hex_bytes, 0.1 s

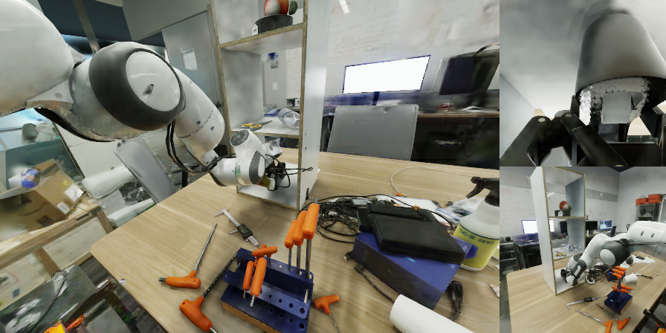R 93 399 742, 40 73 55, -80 -1 60, 59. Camera 479, -4 42 91, 100 8 0

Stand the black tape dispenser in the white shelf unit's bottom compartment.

7FC80382D800800800C67
